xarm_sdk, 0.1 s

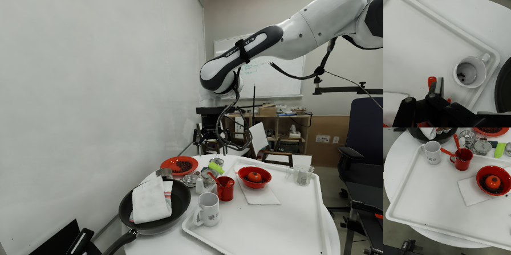R 650 77 270, -22 39 -90, 85 53 3, 88. Camera 406 559 528, 55 -80 -25, -83 -55 -7
arm.set_servo_cartesian([649.7, 77.2, 269.8, 178.4, -26.3, 122.8])
arm.set_gripper_position(850)

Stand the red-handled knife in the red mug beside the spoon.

arm.set_servo_cartesian([665.6, 80.4, 268.1, 180.4, -23.4, 121.4])
